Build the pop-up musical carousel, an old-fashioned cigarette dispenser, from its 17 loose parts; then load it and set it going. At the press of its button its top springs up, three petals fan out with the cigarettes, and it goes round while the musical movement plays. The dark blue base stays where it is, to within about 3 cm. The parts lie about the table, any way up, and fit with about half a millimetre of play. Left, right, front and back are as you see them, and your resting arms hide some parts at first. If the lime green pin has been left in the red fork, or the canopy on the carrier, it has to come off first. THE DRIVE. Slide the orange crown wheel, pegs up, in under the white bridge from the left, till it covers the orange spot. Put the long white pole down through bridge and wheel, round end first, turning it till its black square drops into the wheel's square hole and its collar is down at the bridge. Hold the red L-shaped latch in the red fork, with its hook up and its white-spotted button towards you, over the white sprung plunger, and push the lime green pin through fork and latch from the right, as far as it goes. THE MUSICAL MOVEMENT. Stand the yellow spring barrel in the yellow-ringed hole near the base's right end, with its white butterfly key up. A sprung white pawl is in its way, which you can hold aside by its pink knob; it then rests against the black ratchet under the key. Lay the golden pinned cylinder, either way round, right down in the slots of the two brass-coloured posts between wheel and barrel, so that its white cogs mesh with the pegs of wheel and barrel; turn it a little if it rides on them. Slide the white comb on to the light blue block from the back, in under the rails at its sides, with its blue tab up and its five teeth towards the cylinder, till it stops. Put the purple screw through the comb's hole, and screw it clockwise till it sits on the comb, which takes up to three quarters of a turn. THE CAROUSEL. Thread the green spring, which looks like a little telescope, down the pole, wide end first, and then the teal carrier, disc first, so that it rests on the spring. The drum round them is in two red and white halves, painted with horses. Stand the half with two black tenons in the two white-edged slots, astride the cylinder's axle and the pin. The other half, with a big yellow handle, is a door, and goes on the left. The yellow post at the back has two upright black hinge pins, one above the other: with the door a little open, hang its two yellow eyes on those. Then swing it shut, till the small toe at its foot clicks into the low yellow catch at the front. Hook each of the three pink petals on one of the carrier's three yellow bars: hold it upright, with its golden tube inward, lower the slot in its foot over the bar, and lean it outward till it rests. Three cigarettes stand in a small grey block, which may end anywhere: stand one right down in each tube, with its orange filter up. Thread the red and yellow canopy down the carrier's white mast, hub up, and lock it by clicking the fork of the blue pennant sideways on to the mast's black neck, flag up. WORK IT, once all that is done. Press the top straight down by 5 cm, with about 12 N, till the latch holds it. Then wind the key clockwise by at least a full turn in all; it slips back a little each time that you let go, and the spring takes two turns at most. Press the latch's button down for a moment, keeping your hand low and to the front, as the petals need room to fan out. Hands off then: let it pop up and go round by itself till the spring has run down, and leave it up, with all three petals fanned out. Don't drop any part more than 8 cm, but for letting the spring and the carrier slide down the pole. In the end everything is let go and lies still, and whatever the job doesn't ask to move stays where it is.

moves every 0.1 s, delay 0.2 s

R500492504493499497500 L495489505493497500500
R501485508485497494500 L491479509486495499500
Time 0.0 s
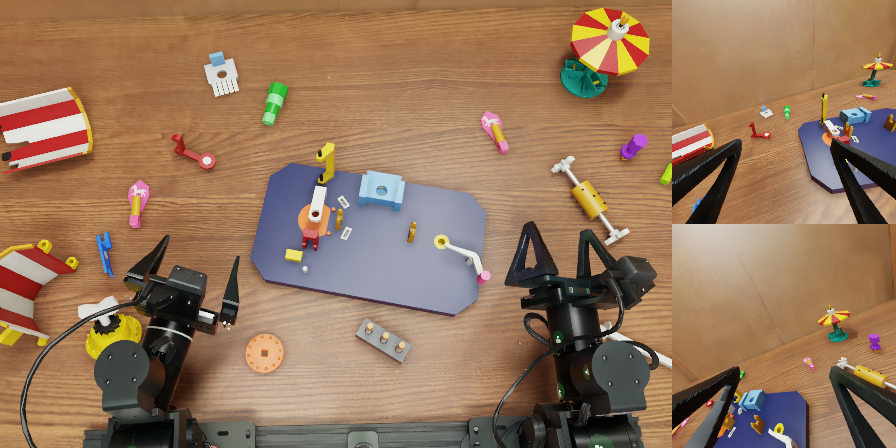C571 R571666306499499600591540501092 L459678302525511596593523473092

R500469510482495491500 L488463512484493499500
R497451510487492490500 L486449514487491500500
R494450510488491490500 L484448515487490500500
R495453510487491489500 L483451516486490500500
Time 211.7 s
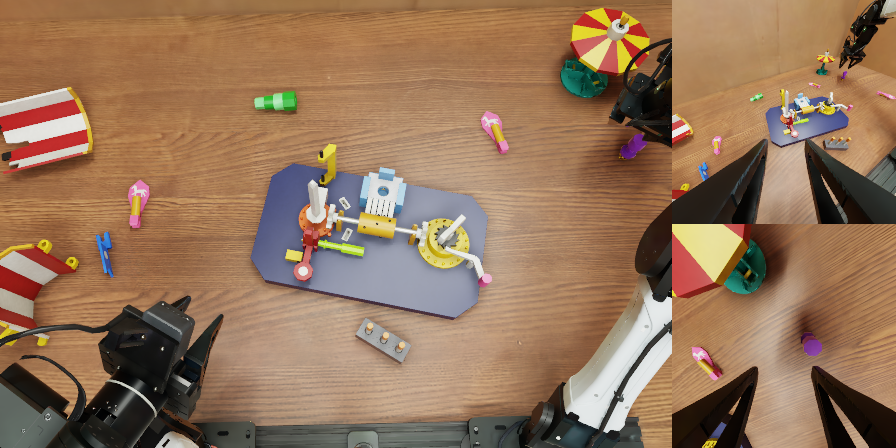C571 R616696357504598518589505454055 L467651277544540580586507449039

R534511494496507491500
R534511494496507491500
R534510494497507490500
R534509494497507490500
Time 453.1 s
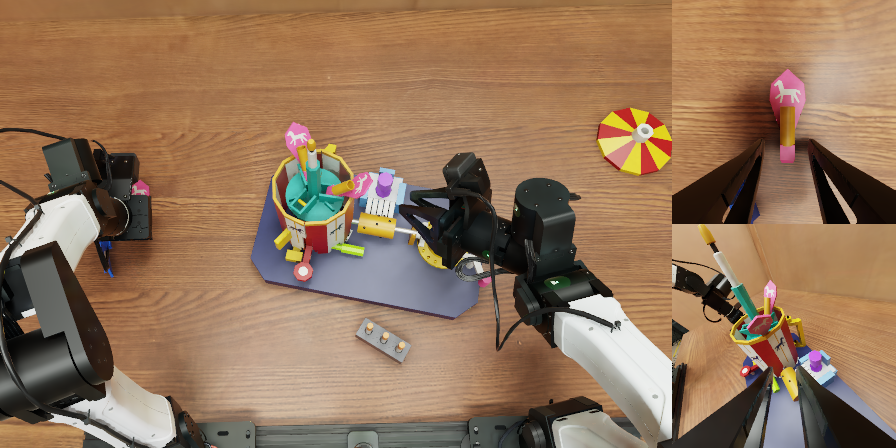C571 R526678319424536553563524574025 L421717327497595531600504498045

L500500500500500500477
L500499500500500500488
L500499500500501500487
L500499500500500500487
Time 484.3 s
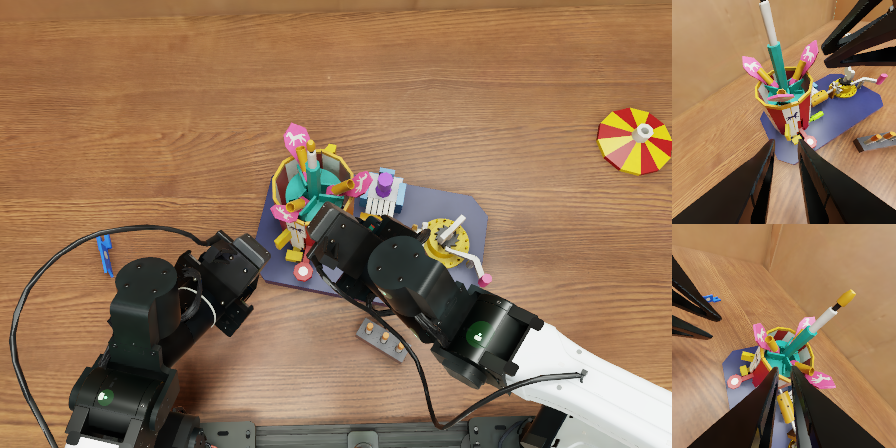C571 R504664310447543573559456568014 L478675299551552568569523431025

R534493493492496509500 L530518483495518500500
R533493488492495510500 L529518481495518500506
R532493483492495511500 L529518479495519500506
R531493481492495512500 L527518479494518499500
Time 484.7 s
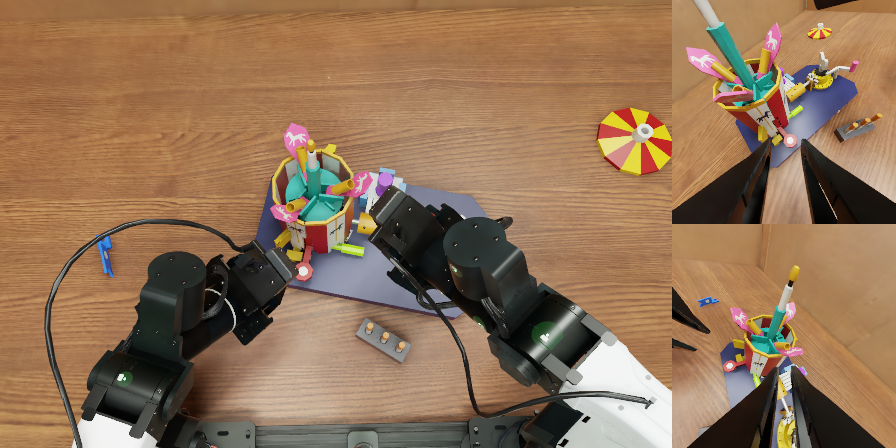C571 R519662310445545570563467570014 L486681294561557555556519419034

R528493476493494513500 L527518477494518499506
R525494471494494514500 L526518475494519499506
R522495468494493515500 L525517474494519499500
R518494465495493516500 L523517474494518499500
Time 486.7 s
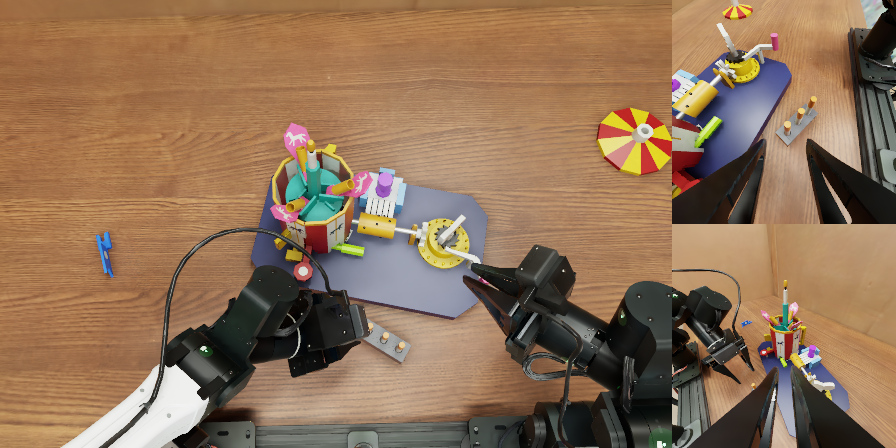C571 R540657289427530562564496577014 L507699280575564518519506402042

L501502498
L501502498
L501501499
hold
hold
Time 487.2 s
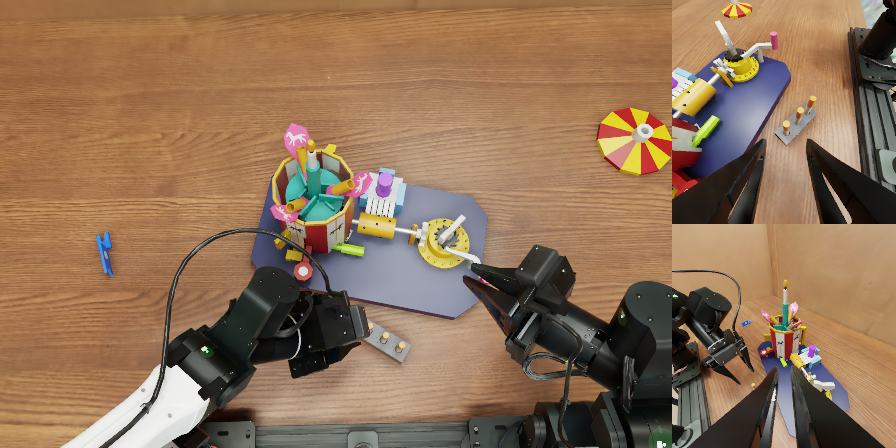C571 R540657289427530562564497577014 L507699279575564518519505402042

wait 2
L506503501501501500500
L510505502
L508507501501500502500
L505507502
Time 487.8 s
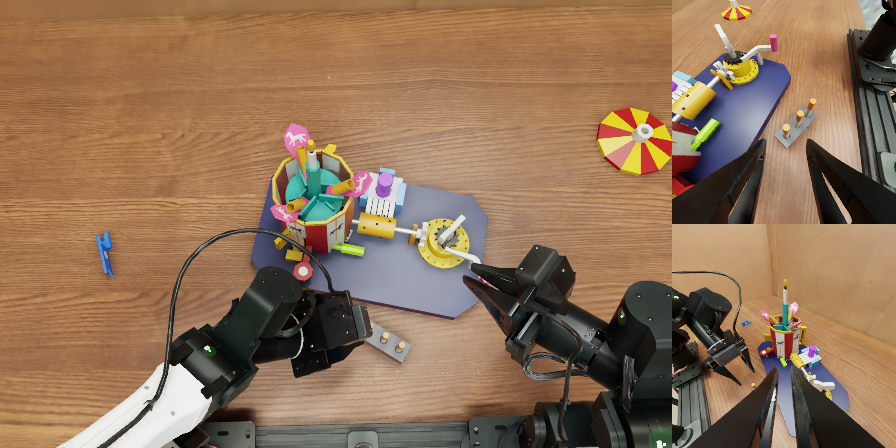C571 R540657289427530562564497577014 L509700279576563517517506402042

L505505503
L505506504
L504504503
L504505503
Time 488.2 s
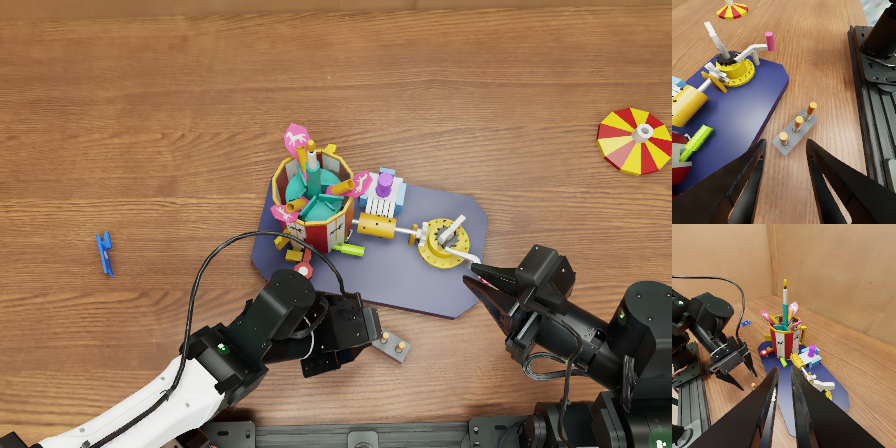C571 R540657289427530562564497577014 L511701279575564518517507402042

L505504504
L503503503
L501502502
L500499502
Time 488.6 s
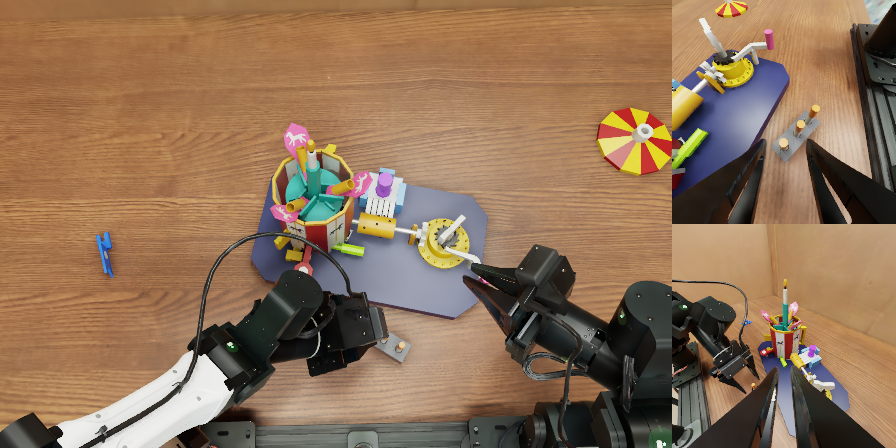C571 R540657289427530562564497577014 L513703280574565518517507402042

L500499502
L500499502
L500499502
L500499502
hold
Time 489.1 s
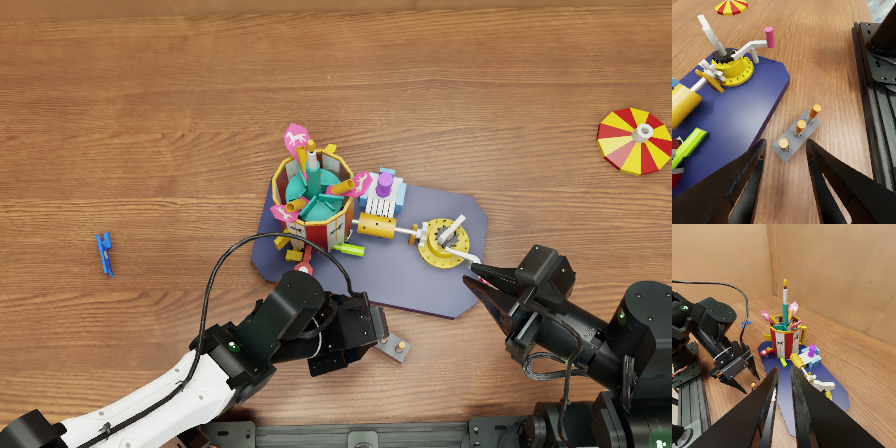C571 R540657289427530562564497577014 L513703280574565518518507402042

hold
L501499501501500500460
L501499501501500499460
L501499501500500499483
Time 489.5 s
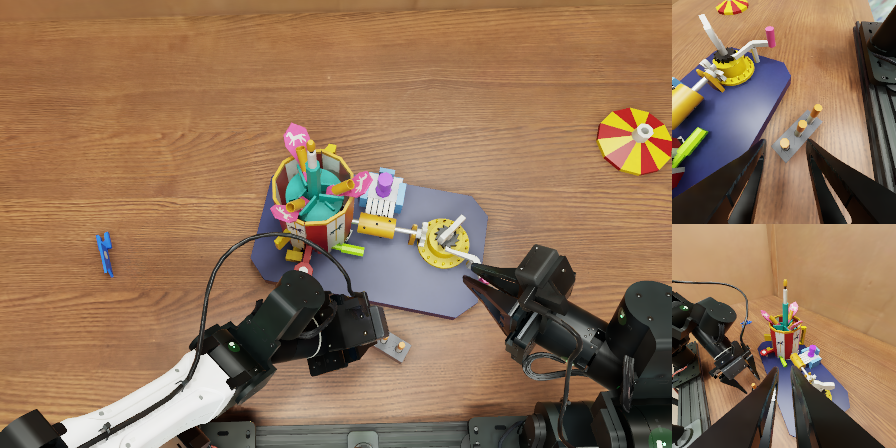C571 R540657289427530562564497577014 L513703280574565519518507402017

L500500500500501500493
L500500500500501500493
L500500500500501500493
hold
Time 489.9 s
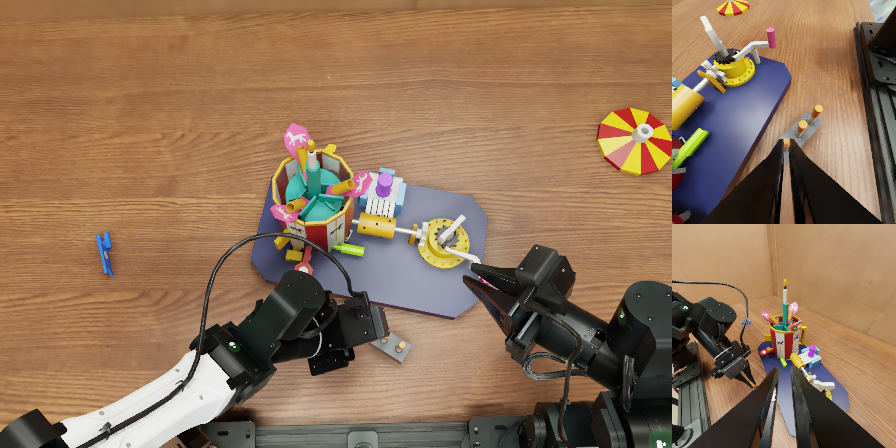C571 R540657289427530562564497577014 L513703280574565519518507402007

hold
hold
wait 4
R497499508494503501500 L501492499
R494498516488505502500 L501485499
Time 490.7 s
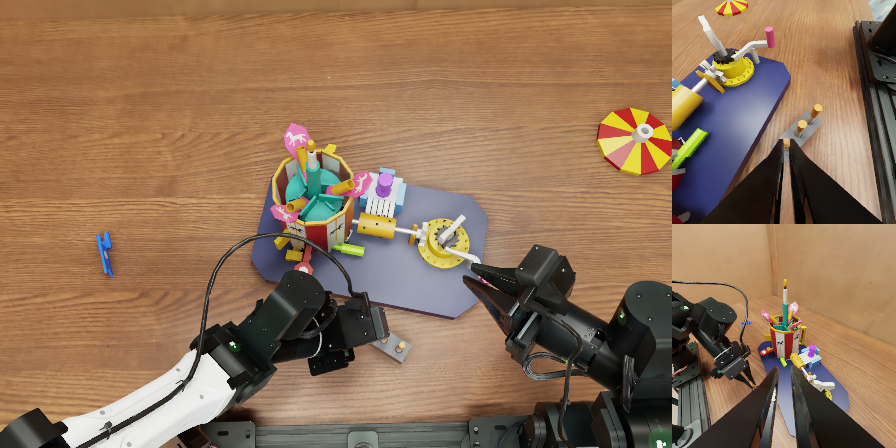C571 R540657289427530562564497577014 L513703280574565518518508402007

R491495524484509503500 L501477500
R489488529484512503500 L503470504502499497493
R485487532484515503500 L505463506504499496493
R483489535483517503500 L505461505504499496493
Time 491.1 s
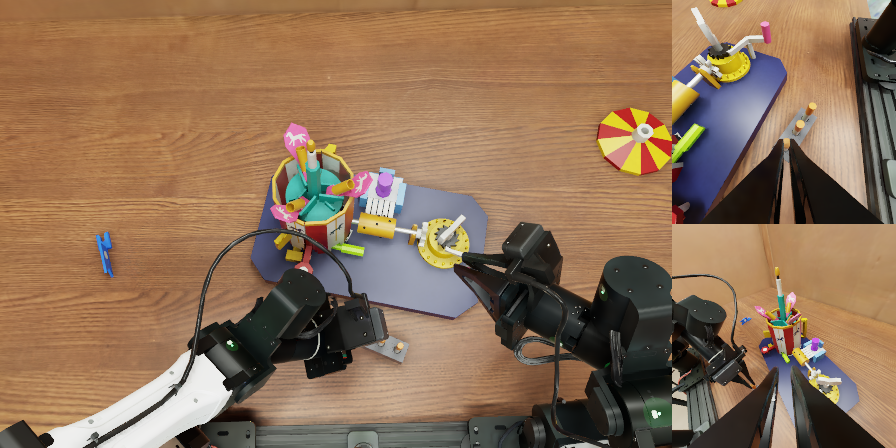C571 R537659295430541559568511573014 L512701279572567516517505402007

R479491536484520503500 L501462505503498496493
R476492535486521504500 L498466504502498496493
R483490527492518504500 L498474504502498497493
R481490524494518504500 L493475503502497497493
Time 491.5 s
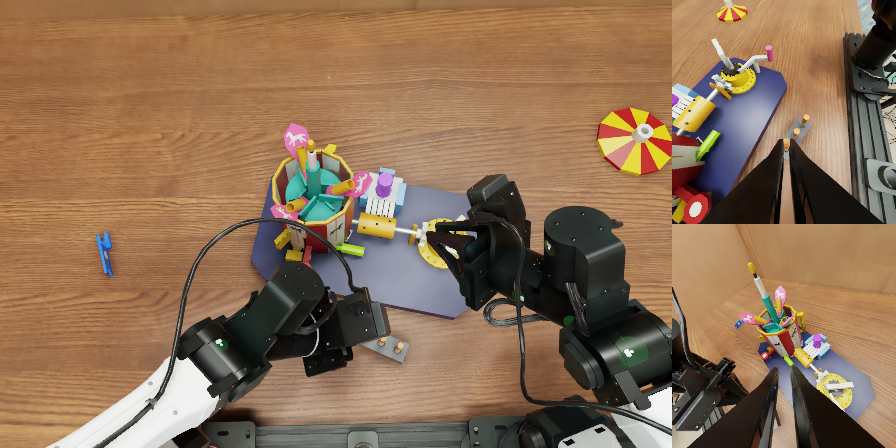C571 R528661305438554557576525560014 L511692278573567516517505402007

R474488523495518504500 L487474500501496497493
R469489523495517504500 L486472500501496497493
R471491521496517504500 L482467498501495496493
R471490518498517505500 L476466495500494497493
